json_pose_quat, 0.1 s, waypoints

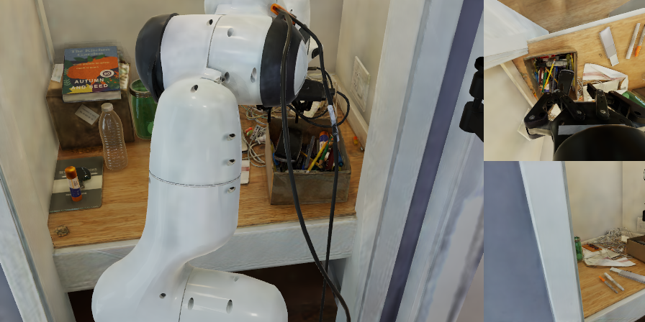R 646 -213 227, 18 -2 -98, 12 99 0, 61. Camera -445 -40 961, 78 -5 -62, -7 -100 0
{"arm": {"position": [0.646, -0.213, 0.227], "rotation": [0.088, 0.060, 0.994, -0.006], "gripper": 0.061}}

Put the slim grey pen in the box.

{"arm": {"position": [0.649, -0.216, 0.226], "rotation": [0.087, 0.063, 0.994, -0.007]}}
